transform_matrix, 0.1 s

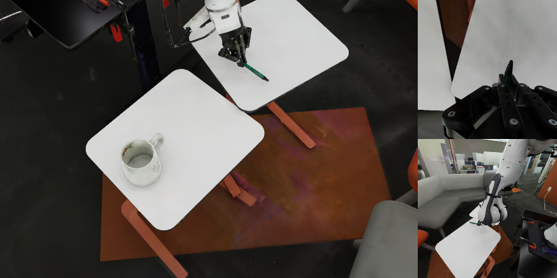R 546 33 57, 36 4 -93, -8 100 1, 10. Camera 1002 -605 1076, -31 33 -89, 74 67 0
matrix: -0.929 -0.077 0.363 0.546 -0.069 0.997 0.036 0.033 -0.365 0.009 -0.931 0.057; gripper: 0.010

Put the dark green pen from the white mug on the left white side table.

matrix: -0.926 -0.015 0.376 0.546 -0.015 1.000 0.004 0.030 -0.376 -0.002 -0.926 0.038; gripper: 0.000
